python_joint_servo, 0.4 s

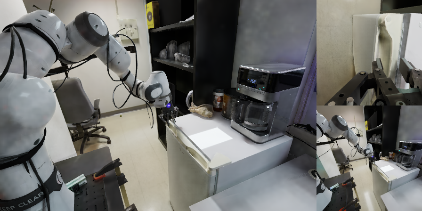R joints 61 60 -27 -94 36 154 106, 587 383 17, 21 -1 -98, 98 -1 21, 33. Camera 200 -380 528, 34 85 -41, 91 -40 -7
arm.servo_j([1.065, 1.048, -0.476, -1.634, 0.622, 2.683, 1.858])
arm.gripper.move(0.033)

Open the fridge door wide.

arm.servo_j([1.072, 1.031, -0.486, -1.655, 0.633, 2.673, 1.869])
